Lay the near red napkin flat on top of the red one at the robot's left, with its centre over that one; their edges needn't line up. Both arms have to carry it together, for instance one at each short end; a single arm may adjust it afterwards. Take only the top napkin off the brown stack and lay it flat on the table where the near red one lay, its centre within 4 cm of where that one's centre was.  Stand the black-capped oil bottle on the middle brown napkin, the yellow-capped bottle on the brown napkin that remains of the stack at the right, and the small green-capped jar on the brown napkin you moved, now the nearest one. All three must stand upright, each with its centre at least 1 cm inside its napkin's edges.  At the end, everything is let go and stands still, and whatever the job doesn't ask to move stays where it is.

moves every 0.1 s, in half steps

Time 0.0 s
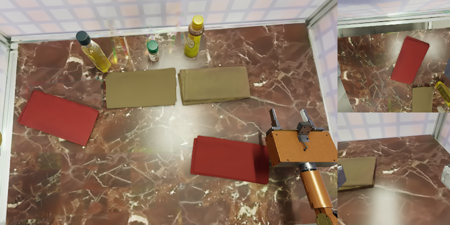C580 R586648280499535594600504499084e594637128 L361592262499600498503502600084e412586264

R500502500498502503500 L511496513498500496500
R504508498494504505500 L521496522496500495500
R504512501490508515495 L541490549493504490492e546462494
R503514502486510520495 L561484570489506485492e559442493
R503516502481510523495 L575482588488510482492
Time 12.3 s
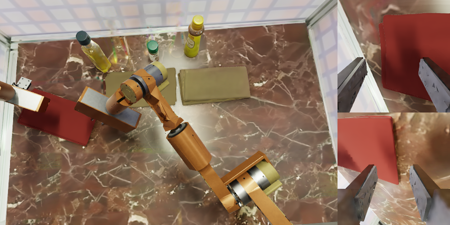C580 R446661275451587495581544461029e539629225 L388660293467593518589537472044e380516275

R616488526509542474507 L607470537534512497510
R618492527507544473505 L613474534538510495513
R618490527507544473500 L612474533539510493511
R616490526509546474500 L611472527543506489513e558528495
R621490527508548471500 L612470526546500484511e553544498
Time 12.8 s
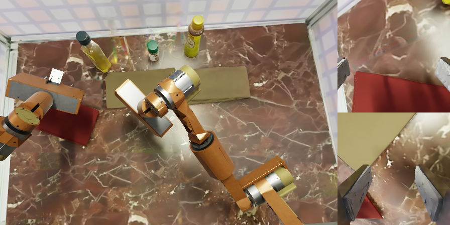C580 R478658282478596517566527430037e549633225 L418652303476581554590539482070e399519273

R622490525508548471506 L604474520549496479511
R622490525508548471506 L597476515551494477508
R619488526507548473500 L579478510547488475500e544580500
R618486527508548471500 L567478506547484472500e523598506
R619486526508548471500e510498507 L548486502544480472500
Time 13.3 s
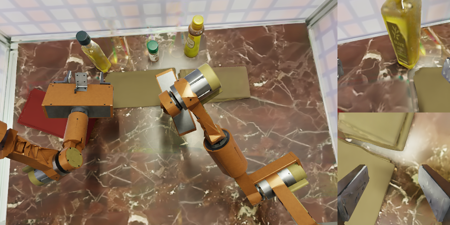C580 R511656289515596525534519408042e555633228 L440645307483552583598520507079e411538272

R617486525510548473500e510500503 L537488499541480473500
R601488520510542475500 L524492497532484479500e499592502
R588490518509534480500 L517496497524488483500e477592508
R561492514506522487500 L501502498513490489500
R539496508503514492500 L498500499505496496500
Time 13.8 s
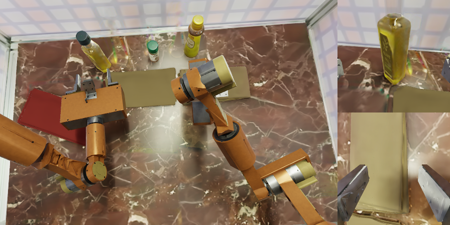C580 R534653294539589523507522403042e559632230 L444644307479535591598502521079e413556271

R518498503502506497500e493504493 Le481526506
Re489504487 Le480524508
hold
hold
hold
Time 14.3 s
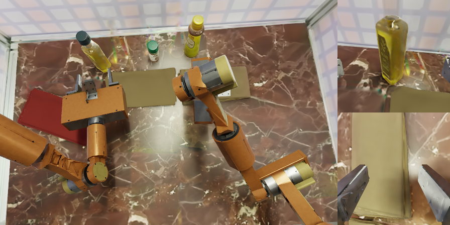C580 R535653294540589523506522403042e558633229 L445643307480535592598500521079e410559272

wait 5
R503508502 L500504507
R506516502 L497510515
R512532504 L494518530e460540511
R520546507 L490524542501498498500e449550513
R524556507 L486528551
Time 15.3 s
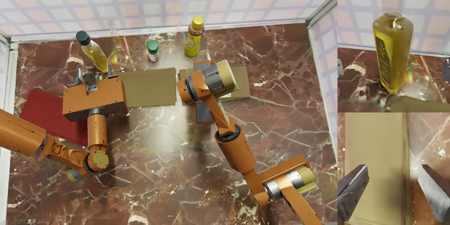C580 R538660296540589523506523403042e560635226 L444647314479534592598499522079e404565274

R527564507e506520465 L485530558
R523560506e502518467 L487524557e468524507
R518556503498502499500 L485518556e465524507
R510540503 L486512544
R507528500 L491506533
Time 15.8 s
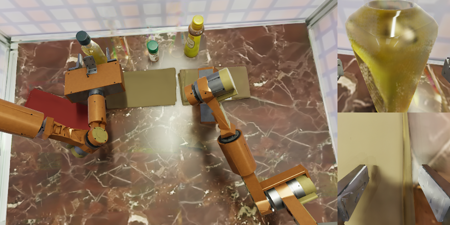C580 R542673297541589523506522403042e563639220 L441652327479534592597499522079e398569275

R504518501 L494502523
R502510501 L495500514
R500504500500500500460 L498500506500500500460
R500502500500500500460 L500502503500500500460
R500500500500500500479 L500502500500500500460
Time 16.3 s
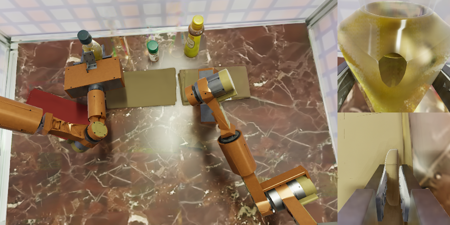C580 R543675298541589523505522403009e563639220 L440652331479534592597499522052e397568275

R498500499500500500493 L500500500500500500460
R500500500500500500493 L500500500500500500460
R500502500500500500493 L500500500500500500460
R500494493 L501496498
R502486487 L501492498
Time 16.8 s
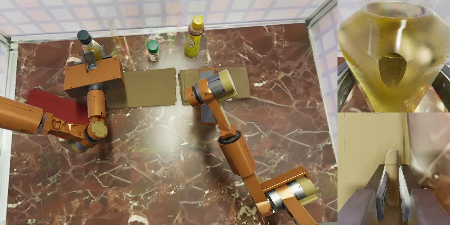C580 R543675297540589523505522403009e563640219 L440652330479535592597499522051e397568275

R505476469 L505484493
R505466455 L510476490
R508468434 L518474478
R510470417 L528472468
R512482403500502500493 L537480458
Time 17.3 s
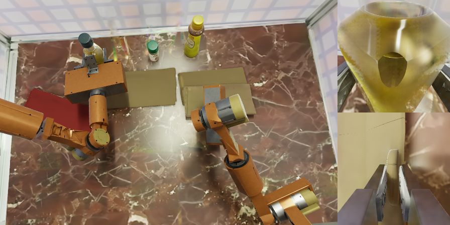C580 R545667280540589523505522403009e566643210 L444647324479535591597500523051e400566275

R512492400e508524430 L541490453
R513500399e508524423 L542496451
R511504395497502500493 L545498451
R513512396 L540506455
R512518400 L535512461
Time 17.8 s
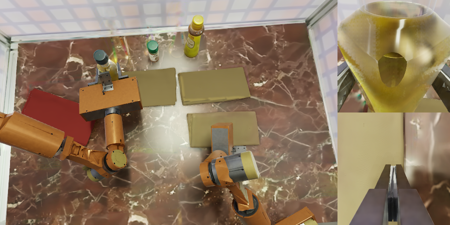C580 R548668253541589522504522402000e571649191 L455647312479535591598500522051e410569271

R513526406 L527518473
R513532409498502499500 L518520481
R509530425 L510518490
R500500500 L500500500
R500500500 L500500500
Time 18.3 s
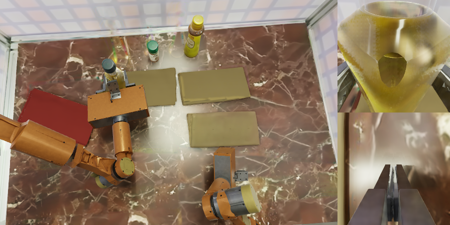C580 R550673238541589520503521402000e575651176 L459650309479535591598500522051e414572268

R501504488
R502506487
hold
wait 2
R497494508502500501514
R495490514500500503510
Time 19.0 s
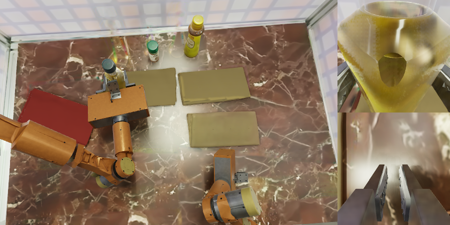C580 R550673238541589520503521402011e575650176 L459650309479535591598500522051e414573268

R489480529500498503523 L500502500
R484472540501498506520 L500504500
R480464552501498508515 L500504500
R476458561501498508510 L501506498
R478462558503498507500 L501504498
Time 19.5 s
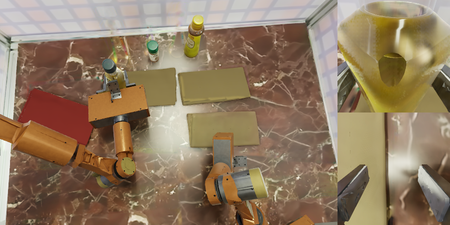C580 R546665249536591522503522402042e570649188 L459650309479535591597500522051e414573268

R482468549501498506500 L500504500
R488476534
R492486521
R496494509
Re509500509 Le492508501
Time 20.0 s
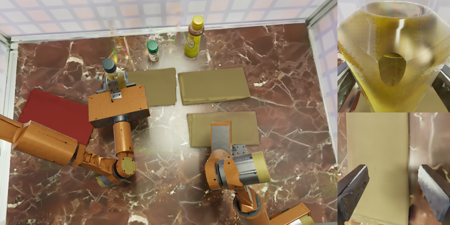C580 R543660256533592522504522403042e566647197 L459650309479534592598500522051e414573268

Re510500507 Le492508501
hold
hold
hold
R503508500 L500500500500500500528
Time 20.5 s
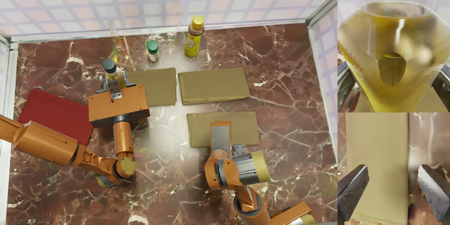C580 R543660256533592522504522403042e567648197 L459650309479534592598500522055e414574268

R504516501502500501500 L498498499500500500528
R510532500 L501494491500500500518
R514546498 L504492483
R515552496 L506486467
R514552498499502502500 L508480454
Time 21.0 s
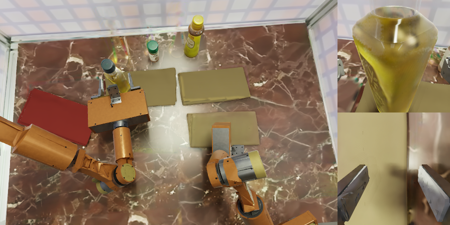C580 R546670257532592523503523403042e571649190 L459649304479534592598500522078e414574268

R511542498 L497470442
R506530499 L484462437
R502518501 L459454441
R501510498 L438450446
R500504500500500500460 L433454460
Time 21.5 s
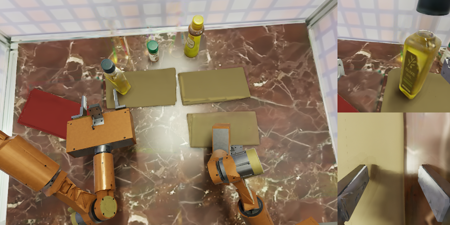C580 R547676257532592522503523403032e573650186 L450638289480534592598500522078e411572270

R500502500500500500460 L434460468
R500500500500500500479 L455472478
R500500500500500500493 L470482486e471512509
R500500500500500500493 L487492494e480514503
R500500500500500500493 L494500498
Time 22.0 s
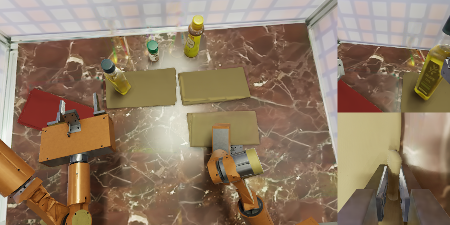C580 R547676257532592522503523403009e573650186 L441632285479534592598500522078e404572272

hold
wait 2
R500496497
R501492496
R502484487
R503478478
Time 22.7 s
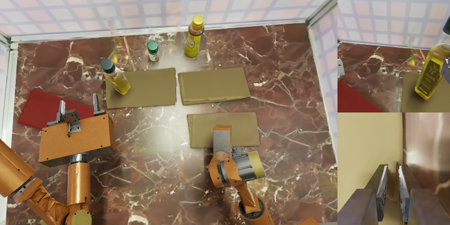C580 R547674255532592523502523403009e573650186 L441632285479534592598500522078e404572272

R505478462500502497493
R506480450498504496493
R507492441495504497493
R508502437497506498493
R507512439497506498493
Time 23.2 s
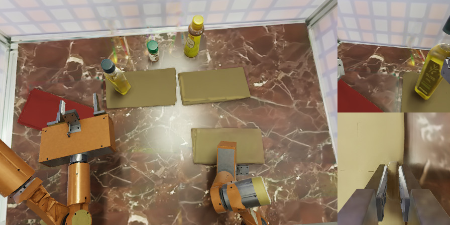C580 R549671241536591519499521402009e574650179 L441632285479534592598500522078e404572272

R506520443495506497493
R506520457
R505520469
R503512482
R501506491
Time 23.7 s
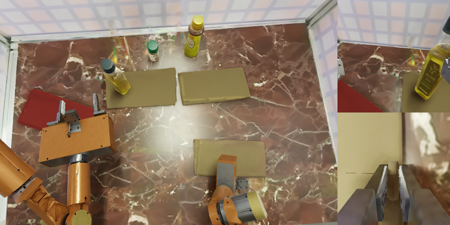C580 R550676232537591516497519402009e576650170 L441632285479534592598500522078e404572272

R500502497
hold
hold
hold
R500500500500502500519
R500500500500502500519
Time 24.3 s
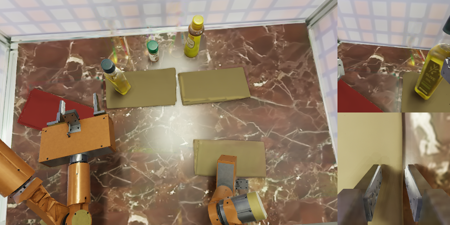C580 R550676232537591516497519402023e576650170 L441632285479534592598500522078e404572272

R498490499500500500507
R498480499
R492468511501496496505
R485458524504490491505
R475456556512480484512
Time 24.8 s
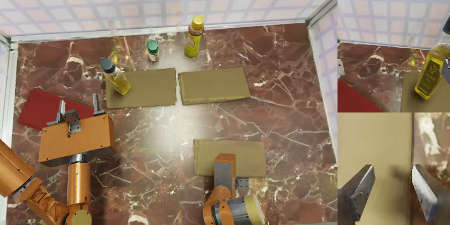C580 R548668235541589520504521402036e573650178 L441632285479534592598500522078e404572272

R469458578515472476510
R461468603518462468513
R458476617520456465510
R457478622521456463513
R455478622521456463510
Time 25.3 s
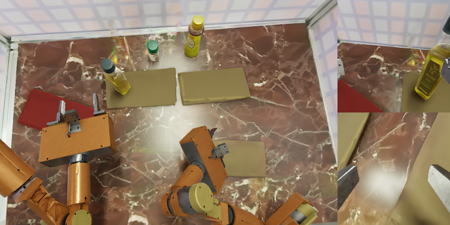C580 R537661263551568552547529416061e572647201 L441632285479534592598500522078e404572272

R456480621519456462513
R459480620519456462510
R457478622521456463506e517484549
R456478621523456465500e520484541
R454478617523456465500
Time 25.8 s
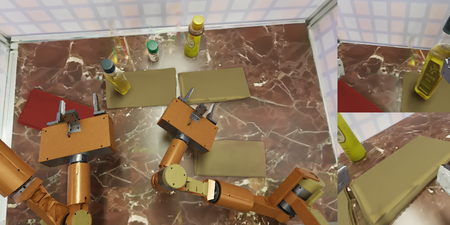C580 R525656296541538583585519450076e576643217 L441632285479534592598500522078e404572272

R457478616521456463500
R463480604518460468500e530484531
R469482588517468473500e522494511
R479490561513478482500
R486496537508486489500
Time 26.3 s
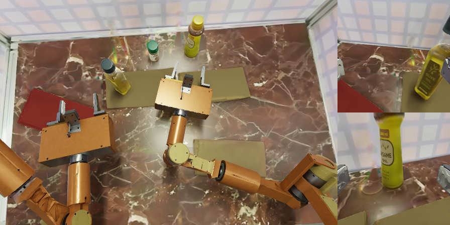C580 R516652317521518596598502479076e583639225 L441632285479534592598500522078e404572272

R493494520503494495500e500504493
R499498504e496508485
hold
hold
hold
R501502513
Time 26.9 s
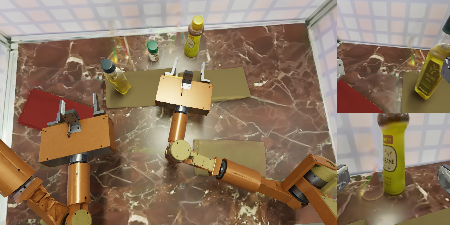C580 R516651320518515597598500481076e583639224 L441632285479534592598500522078e404572272

R504504522
R510510544
R512514563e487500501
R515512572e483500500
R515512575
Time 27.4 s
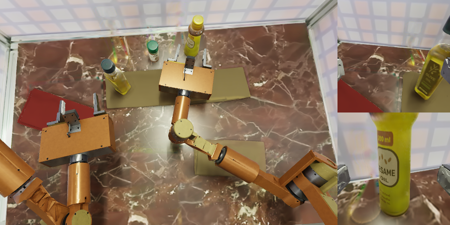C580 R518655335518516597598500482076e581638226 L441632285479534592598500522078e404572272

R514508564
R513502551
R507500535500500500460e482504494
R505500521500500500460e480510483
R503502507500502500460
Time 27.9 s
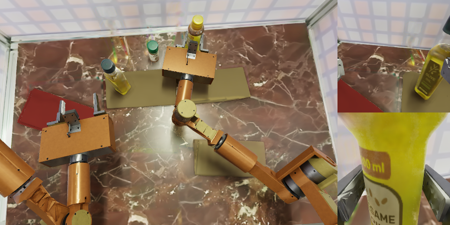C580 R520654345518515597598500481042e578637228 L441632285479534592598500522078e404572272

R500502503500502500460
R500500500500500500460
R500500500500500500460
R500502500500500500460
R501498498
R501492498
R506484492
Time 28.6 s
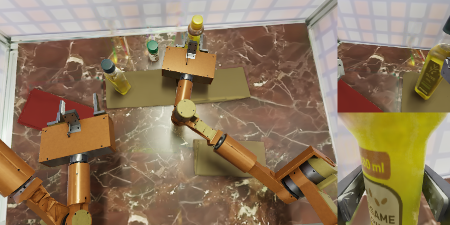C580 R520654345518515597598500481041e578637227 L441632285479534592598500522078e404572272

R512476484e509514474
R522476472e518520461
R528480461
R536484452
R541490446
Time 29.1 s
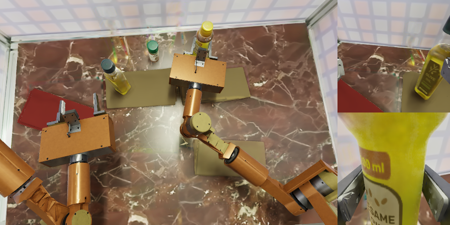C580 R527649335518515597598500481041e585641219 L441632285479534592598500522078e404572272

R543494442
R543500442
R545502444e542514444
R545500444e542512441
R542510449
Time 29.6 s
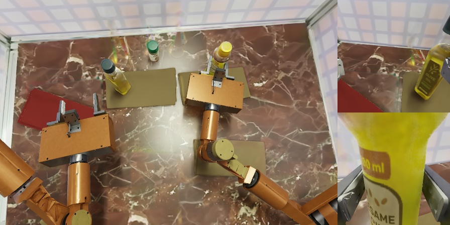C580 R539649320519516597598500481041e597644206 L441632285479534592598500522078e404572272

R538512453
R527516465
R520518475
R511516488
R503514495
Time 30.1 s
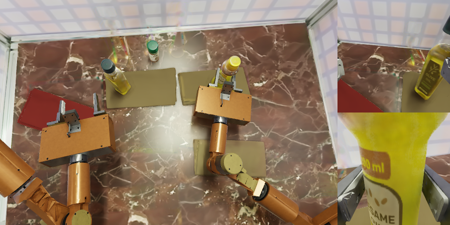C580 R544653313519515597598500481041e603645199 L441632285479534592598500522078e404572272

R501508498
R501506498
R500502500
hold
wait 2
R500500500500500500533
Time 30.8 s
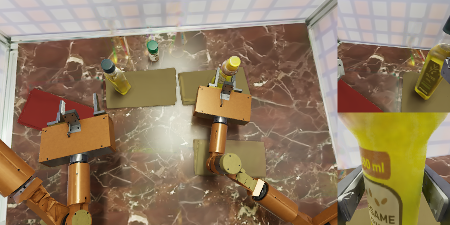C580 R544653313519515597598500481045e603645199 L441632285479534592598500522078e404572272

R500500500500500500533
R497498490500500500524
R497494480
R490490459499500502500
R483488441
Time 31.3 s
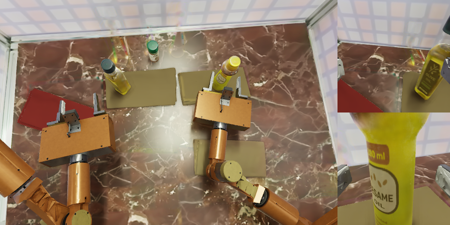C580 R543652307519515597598500481073e602646196 L441632285479534592598500522078e404572272

R461488441488498504500
R444488448478498504500
R418488481468492504500
R397488510459484503500e406506539
R391488540458476500494e407492569
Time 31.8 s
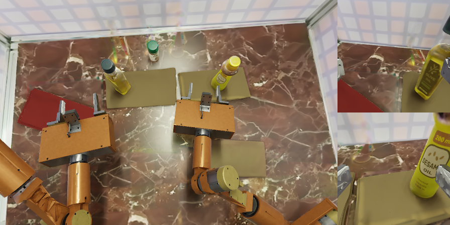C580 R523650301510543590600497491072e587647199 L441632285479534592598500522078e404572272

R387486559458470497494
R390482569458464497500
R392478573458462497500
R409478563463464501500
R421478552467468501500e431450573
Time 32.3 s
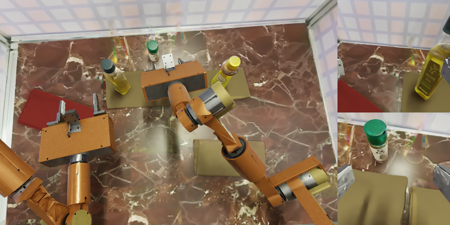C580 R496647317485573567597496526068e569636227 L441632285479534592598500522078e404572272

R450484536477478501500e441468539
R466488517485486504500
R485492507493494503500
R496498502
hold
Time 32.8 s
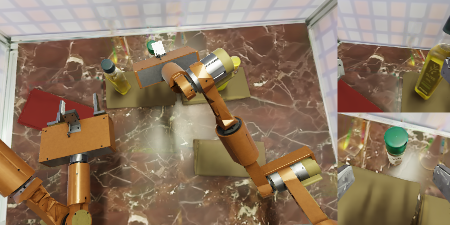C580 R490646320479579557594500534068e561632232 L441632285479534592598500522078e404572272

hold
R500508507
R498520513503498500500
R494540525
R492554536e480506483
R490560542e472504485
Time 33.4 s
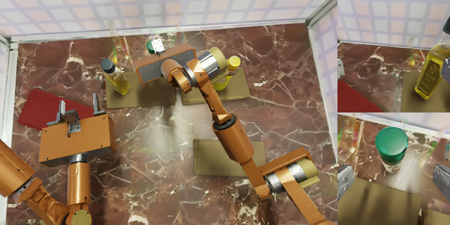C580 R489655327478578558594500535068e560632231 L441632285479534592598500522078e404572272

R484564543
R487550540
R490536535
R493522524501500498460
R495512514501500498460e480498493
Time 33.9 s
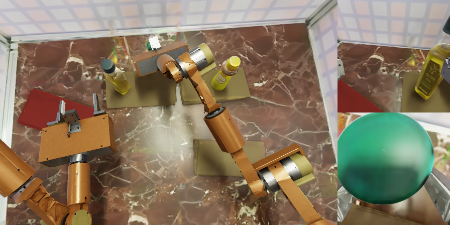C580 R486665336479579558594499535042e556631232 L441632285479534592598500522078e404572272

R498506506500500500460e484502491
R497502500500500500465
R500500500500500500466
R500500500500500500466
hold
R501494498
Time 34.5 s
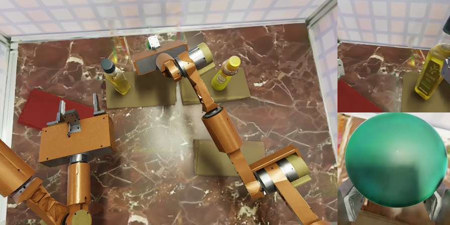C580 R486665336479579558594499535036e554631231 L441632285479534592598500522078e404572272

R503490495500502500490
R513480478500508500490
R523470465500514500490
R536468442500522500490
R549468424500530500490e492532438
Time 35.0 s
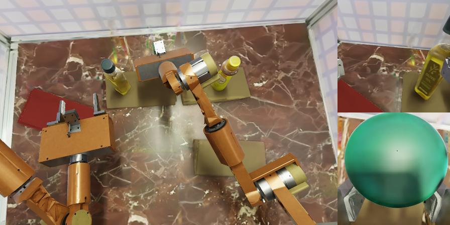C580 R491659329485578561597499524036e555634227 L441632285479534592598500522078e404572272

R555474412500534500490e491534430
R561484404500536500490
R561494404500536500490
R564498400500538500490
R565500402500540500490
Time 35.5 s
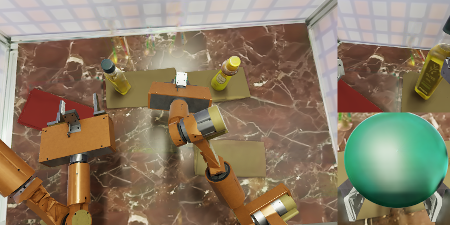C580 R510655301509578561599500486036e554643206 L441632285479534592598500522078e404572272

R565500402500538500490e522520449
R566502400500538500490e530518458
R571502403498538499490
R570502405498538499490
R567502405500538500490
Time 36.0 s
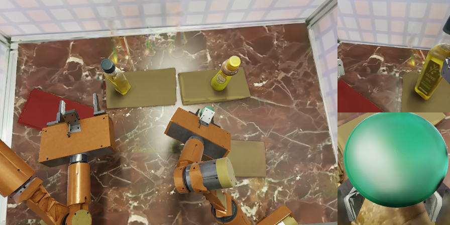C580 R529655276531578554587500451036e558647191 L441632285479534592598500522078e404572272

R570504402500538500490e527512455
R571508403498538499490e535510461
R571514413501536498490
R565524416500534500490
R551532431498526499490
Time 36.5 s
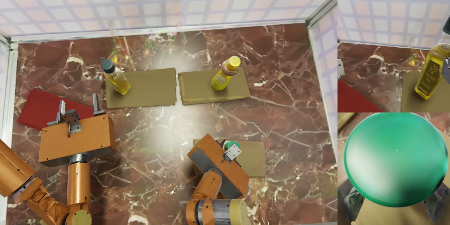C580 R546659252546579541566500425036e564650178 L441632285479534592598500522078e404572272

R539532449500520500490e534504466
R523528467500512500490e532504486
R513520485498506499490
R506512495
R501508498
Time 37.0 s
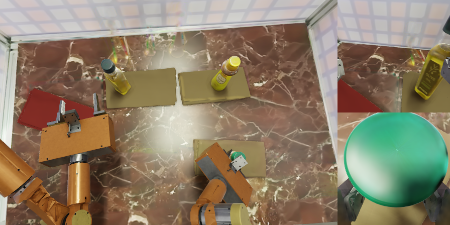C580 R551664246550579536560499420036e569650173 L441632285479534592598500522078e404572272

hold
Re510502510
Re510502510
hold
hold
